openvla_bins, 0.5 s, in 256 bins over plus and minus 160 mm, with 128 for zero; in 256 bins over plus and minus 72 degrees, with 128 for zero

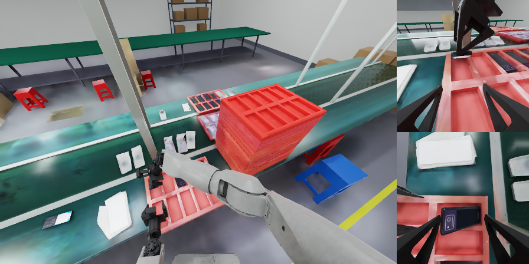R -280 292 802, -47 74 49, -39 -67 64, 87. L -241 407 754, -23 -48 84, 97 -16 18, 80. Base. Camera 883, 0 -69 -72

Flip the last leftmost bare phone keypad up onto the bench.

128 128 127 128 128 128 245 115 96 154 143 118 121 228 128 128 128
